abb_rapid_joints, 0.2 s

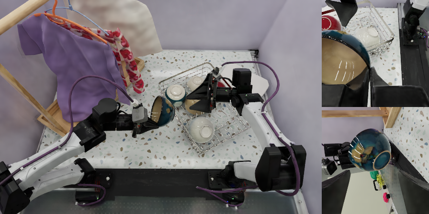R joints 4 72 51 -19 -69 47, 248 -117 257, 21 95 -23, 3 -25 -97, 84. L joints -45 53 37 1 37 12, 151 14 244, 12 -97 -20, -99 -11 -6, 4. Camera -164 0 952, 48 0 -87, 0 -100 0
T_ROB_R: MoveAbsJ [3.6,72.3,51.0,-19.2,-69.2,46.6], vmax, fine, tool0;
T_ROB_R: g_MoveTo 84.0;
T_ROB_L: MoveAbsJ [-45.2,52.6,36.7,1.5,36.5,12.4], vmax, fine, tool0;
T_ROB_L: g_MoveTo 3.7;

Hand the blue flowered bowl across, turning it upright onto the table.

T_ROB_R: MoveAbsJ [3.5,77.5,62.0,-42.2,-56.1,31.4], vmax, fine, tool0;
T_ROB_R: g_MoveTo 84.9;
T_ROB_L: MoveAbsJ [-47.7,55.5,44.9,-23.6,32.1,26.1], vmax, fine, tool0;
T_ROB_L: g_MoveTo 0.0;
